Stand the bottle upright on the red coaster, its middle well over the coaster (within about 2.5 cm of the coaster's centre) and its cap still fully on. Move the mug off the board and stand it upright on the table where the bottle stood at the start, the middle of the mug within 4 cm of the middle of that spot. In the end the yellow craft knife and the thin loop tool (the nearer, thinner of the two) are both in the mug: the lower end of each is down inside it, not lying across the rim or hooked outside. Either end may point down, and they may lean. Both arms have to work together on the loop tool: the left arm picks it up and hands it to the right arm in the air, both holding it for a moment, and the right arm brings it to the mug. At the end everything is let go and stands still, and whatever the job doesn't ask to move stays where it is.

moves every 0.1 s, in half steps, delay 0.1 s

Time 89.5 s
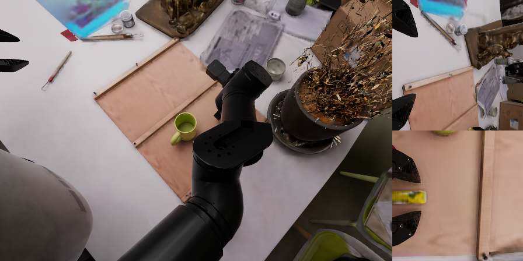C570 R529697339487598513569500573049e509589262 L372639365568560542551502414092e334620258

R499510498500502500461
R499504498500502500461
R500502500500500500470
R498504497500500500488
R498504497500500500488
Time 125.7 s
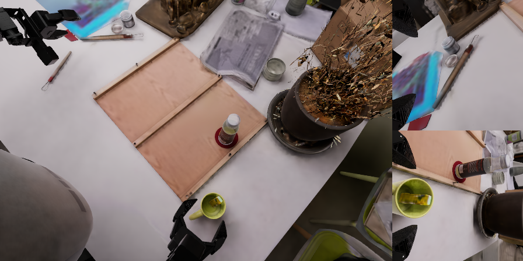C570 R515672250550558564579500439092e453588140 L384671418535569563412547497092e315593311

L428600460495558559500e505442553
L409582464492548555500e506446544
L399568468489538547500e508454536
L404548474490530538500e508462529
L421528484493520529500e505470521
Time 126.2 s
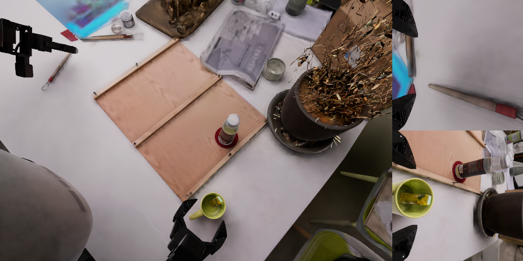C570 R515672250550558564579500439092e453588140 L365690409524585546406509533092e316581322

L450516491494510516500e504482512
L477508494496504508500e502494506
L493500500
L500498503
hold
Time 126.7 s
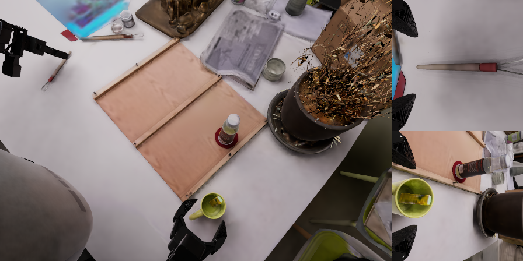C570 R515672250550558564579500439092e453588140 L357693407518589541408500540092e317578324

hold
hold
hold
L498502501500500500460
L499504498500500500460
L500508497500498500460
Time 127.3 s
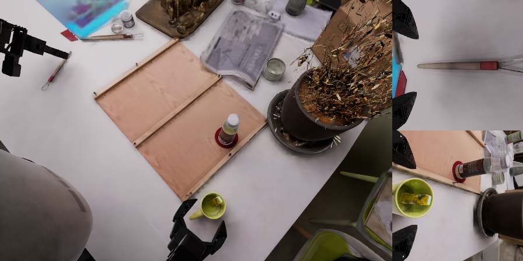C570 R515672250550558564579500439092e453588140 L356693407518589542408500540070e317578324

L499510496500498500467
L499508496499500498481
L499508498500500500490
L500506500
L500508497
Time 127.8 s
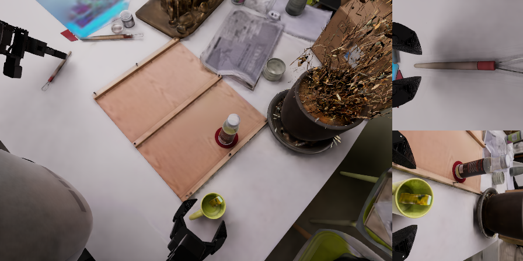C570 R515672250550558564579500439092e453588140 L356694407517589542408499539037e317579324

L499508498
L500508497
L500508497
L500508497
L499510496
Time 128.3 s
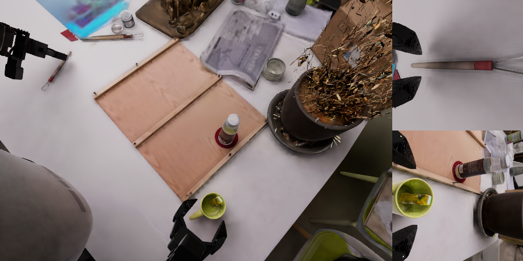C570 R515672250550558564579500439092e453588140 L356696407517589542408499539037e317581323

L500506497
L502506499
L503506500
L503510498
L502510496
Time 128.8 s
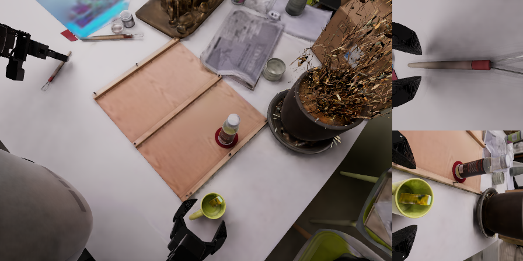C570 R515672250550558564579500439092e453588140 L356698406517589542408499539037e317583323

L500506497
L502506499
L503506500
L502506499
L502506499
